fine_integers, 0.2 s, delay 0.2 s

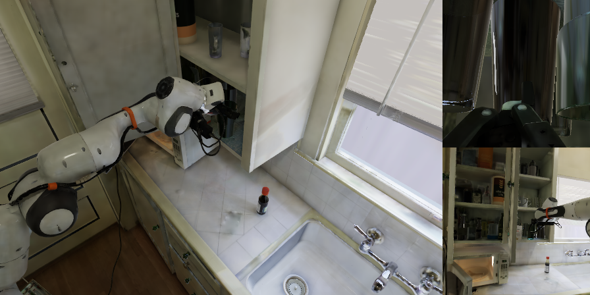R 856 -212 498, 75 -24 -61, 29 96 -1, 44. Camera 107 -622 1098, 63 39 -68, 53 -85 0
85599,-21173,49808,3256,22149,-1779,4415

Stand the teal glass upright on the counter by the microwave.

86806,-21268,49826,3485,21776,-1755,35
